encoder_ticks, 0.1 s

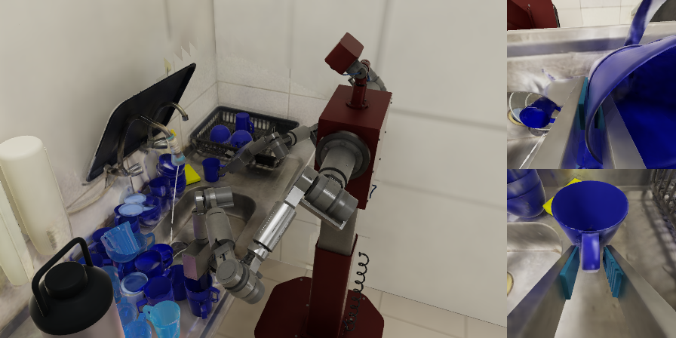R joints 138 -94 19 75 0 -79 -109, 531 -129 169, 72 1 -69, 1 -100 -1, 28. L joints -118 -33 138 -125 -57 100 129, 308 463 185, -5 9 -100, 7 99 8, 6. Camera -155 1224 1207, 31 -77 -56, -93 -37 0
3616,980,2267,2903,2053,1152,807,28,708,1670,3620,629,1403,3189,3517,6

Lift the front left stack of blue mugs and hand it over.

3616,980,2267,2903,2053,1152,807,27,708,1670,3620,629,1403,3189,3517,0
